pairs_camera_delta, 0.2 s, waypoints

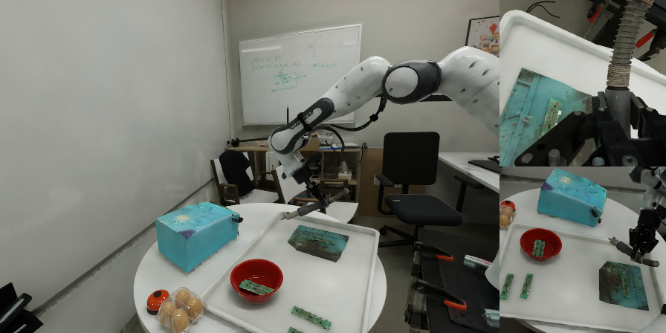R 287 144 921, 55 79 -26, -29 -10 -95, 25. Camera 590, -5 -96 -27

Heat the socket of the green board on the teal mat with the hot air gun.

position x=-47 y=+0 z=+21 rotation rx=+2.6 ry=-10.5 rz=+9.1 grip=-24
